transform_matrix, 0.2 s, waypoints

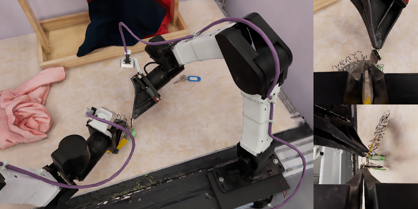R 240 -37 96, -30 91 -30, 62 -5 -78, 1. L 221 9 91, 67 -72 -15, -73 -68 0, 6. Camera -118 3 724, 50 -15 -85, -30 -95 -1
right matrix: 0.727 0.618 -0.300 0.240 0.419 -0.052 0.906 -0.037 0.544 -0.785 -0.297 0.096; gripper: 0.001
left matrix: 0.101 -0.731 0.675 0.221 -0.109 -0.682 -0.723 0.009 0.989 0.000 -0.149 0.091; gripper: 0.006

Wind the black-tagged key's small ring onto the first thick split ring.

right matrix: 0.726 0.621 -0.297 0.241 0.415 -0.050 0.908 -0.037 0.549 -0.782 -0.294 0.098; gripper: 0.000
left matrix: 0.102 -0.731 0.675 0.221 -0.110 -0.682 -0.723 0.009 0.989 0.000 -0.150 0.090; gripper: 0.000
